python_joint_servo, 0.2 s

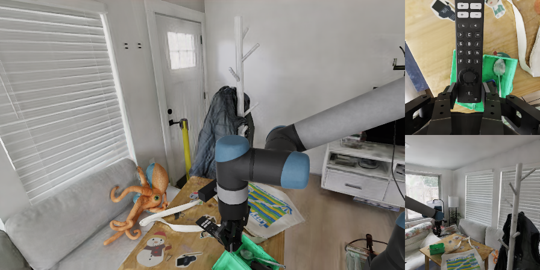R joints -172 -89 119 -120 -90 22, 422 195 152, -1 0 -100, -24 -97 0, 34. Camera 268 563 624, 50 -79 -36, -86 -51 -6
arm.servo_j([-3.002, -1.548, 2.079, -2.090, -1.567, 0.381])
arm.gripper.move(0.034)

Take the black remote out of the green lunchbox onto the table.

arm.servo_j([-2.993, -1.311, 1.909, -2.169, -1.571, 0.383])
arm.gripper.move(0.000)
